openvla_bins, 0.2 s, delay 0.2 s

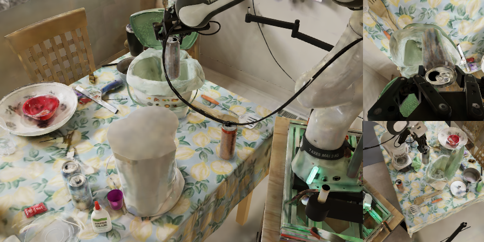R -34 -267 1288, -12 50 86, -95 20 -25, 56. Camera 1058, 0 -75 -66

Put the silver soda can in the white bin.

128 128 128 128 128 128 162
